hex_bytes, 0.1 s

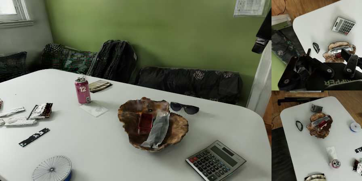R 317 84 432, 0 95 33, -70 23 -67, 88. Camera 430, -1 43 90, 100 1 0

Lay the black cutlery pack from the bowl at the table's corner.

7C28528537D280773016F
